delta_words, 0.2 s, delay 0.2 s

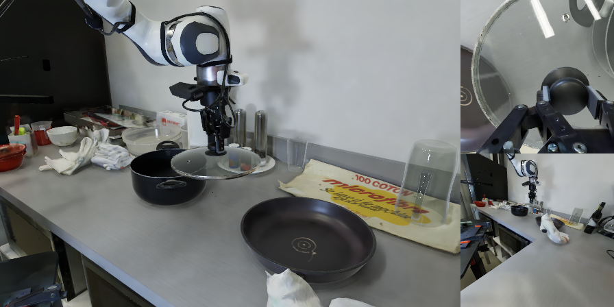R -39 292 826, 1 100 -3, -51 3 86, 46. Camera 499, 0 35 94, 100 0 0

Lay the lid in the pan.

R right 110 down 2 near 80 tipaway 1 ccw 8 tipleft 1 close 40
